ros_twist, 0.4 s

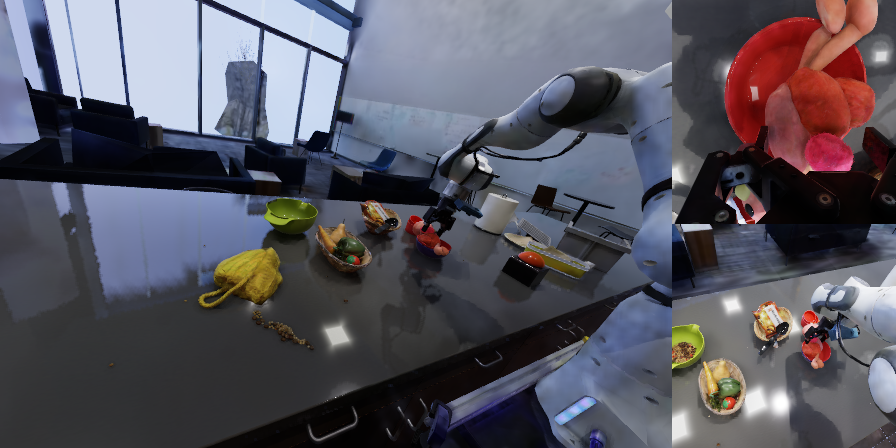R 606 -227 74, 0 25 -97, 9 96 25, 84. Camera -10 592 425, 79 -47 -40, -41 -88 22

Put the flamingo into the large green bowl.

twist: {linear: {x: 0.000, y: 0.001, z: -0.004}, angular: {x: 0.00, y: 0.00, z: 0.00}}
gripper: {position: 0.084}
